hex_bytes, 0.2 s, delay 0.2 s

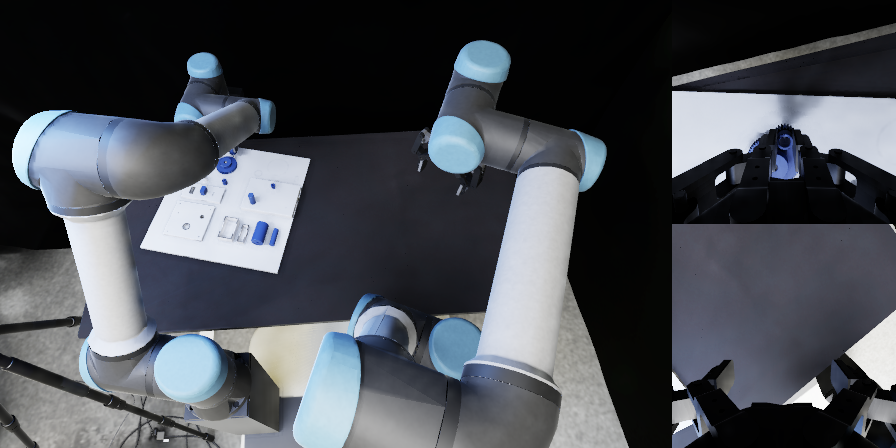R 216 694 503, 0 100 0, 77 0 -64, 85. L -311 947 807, 0 100 1, 99 0 -16, 14. Camera 1007, 0 87 50, 100 0 0

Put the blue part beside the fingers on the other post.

8008008008008008000007F77FB821800800800FE9
